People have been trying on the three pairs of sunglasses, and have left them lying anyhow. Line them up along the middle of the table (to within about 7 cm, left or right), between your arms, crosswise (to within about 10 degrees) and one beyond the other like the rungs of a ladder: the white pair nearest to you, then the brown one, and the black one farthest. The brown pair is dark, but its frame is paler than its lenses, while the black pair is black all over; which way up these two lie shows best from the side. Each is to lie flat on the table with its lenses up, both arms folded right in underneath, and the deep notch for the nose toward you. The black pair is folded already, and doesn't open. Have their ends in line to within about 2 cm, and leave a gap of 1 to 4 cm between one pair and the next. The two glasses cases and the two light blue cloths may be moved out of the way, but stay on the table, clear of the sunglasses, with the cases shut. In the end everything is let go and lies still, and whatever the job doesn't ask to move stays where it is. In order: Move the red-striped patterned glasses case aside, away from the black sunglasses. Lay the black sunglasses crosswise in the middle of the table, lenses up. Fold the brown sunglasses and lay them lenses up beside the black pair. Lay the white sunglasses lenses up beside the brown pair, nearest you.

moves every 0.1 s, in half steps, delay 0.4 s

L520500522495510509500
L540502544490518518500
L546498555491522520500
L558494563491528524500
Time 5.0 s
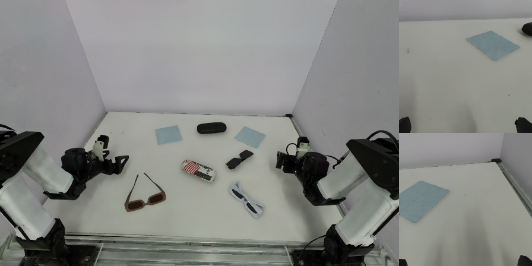C541 R598649390508530595599506490095 L416652389534534588594494466096

L561508556486530529500
L556518545482528526500
L564518542482532527500
L568520537481536529500
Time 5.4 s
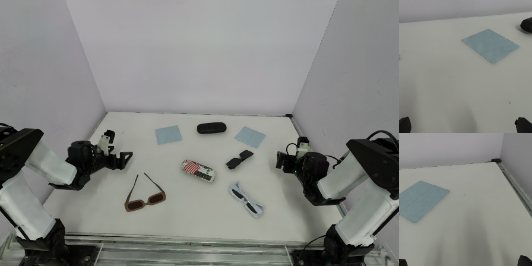C541 R598649390508530595599506490095 L420650396537538585592498461096

L560518530482532526500
L569514527484536526495
L575516522482540527495
L562514516486534522500
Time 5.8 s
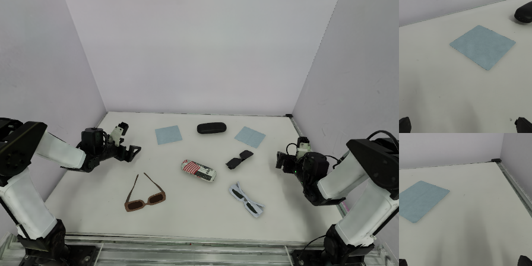C541 R598649390508530595599506490095 L428651405542547578586506450096

L572510513486540522500
L575512503483542524500
L591510507482550527500
L601506502484554528500
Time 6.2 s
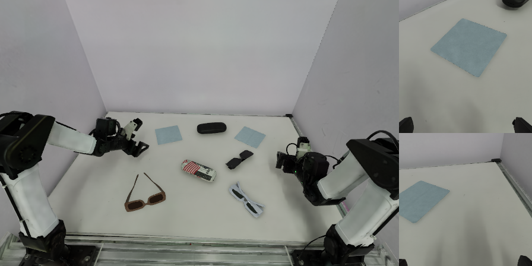C541 R598649390508530595599506490095 L437652411546557568577513437091

L597510484482556527500
L590514473480556527500
L586516461478556526500
L584514454478558526500
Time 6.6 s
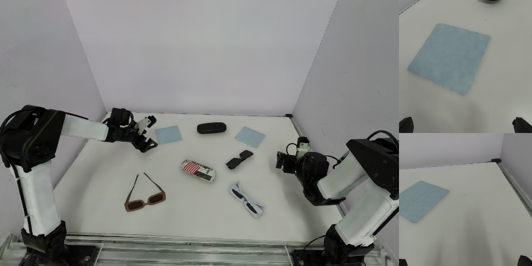C541 R598649390508530595599506490095 L450651417550567554560518422091

L580512441479558524494
L577510434479560522494
L572508424477560522495
L567506418478560520500
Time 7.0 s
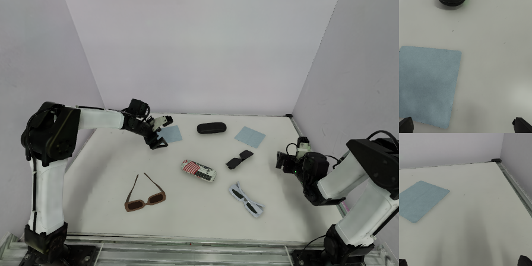C541 R598649390508530595599506490095 L462652417552576540540520411091

L562500409478560520500
L557496399476560519500
L547488398477558517500
L537486401476552513500
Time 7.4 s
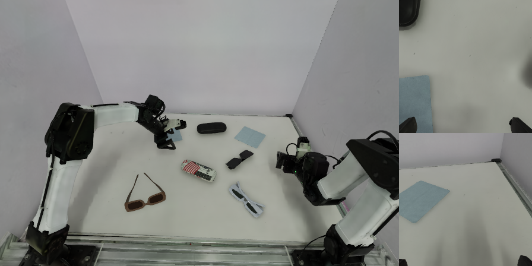C541 R598649390508530595599506490095 L474652412550584522514517402085

L525486407477546511500
L510492429480532508500
L508492437481526506500
L508492441482522504500
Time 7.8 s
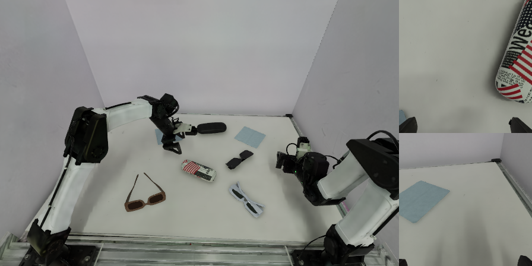C541 R598649390508530595599506490095 L484651403545589505486512402084

L513488445484522503500
L514488448485520501500
L514488450485520501500
L512490455485518499500
